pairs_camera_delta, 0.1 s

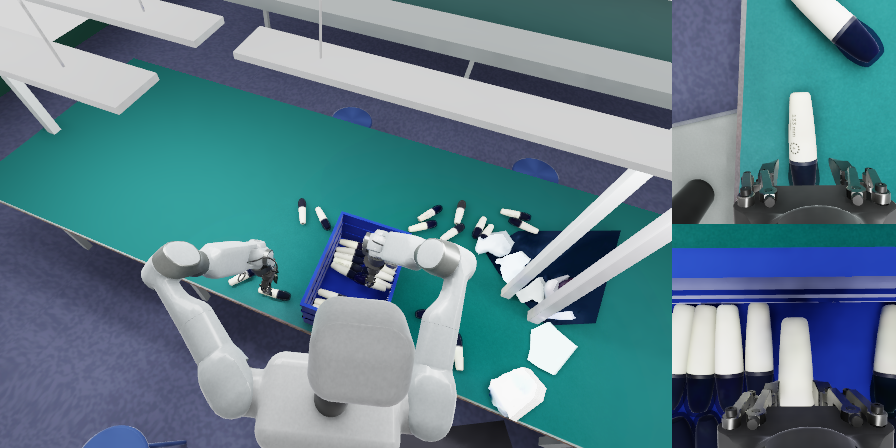R 142 245 1470, -3 56 83, -33 77 -54, 33. L -258 265 1459, 4 57 82, 26 -80 54, 57. Camera 1444, 3 -55 -83

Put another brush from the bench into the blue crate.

R: position x=-1 y=+3 z=+4 rotation rx=+0.2 ry=+0.1 rz=+0.2 grip=-14 | L: position x=-3 y=+0 z=+3 rotation rx=+0.2 ry=+0.0 rz=+0.0 grip=+1
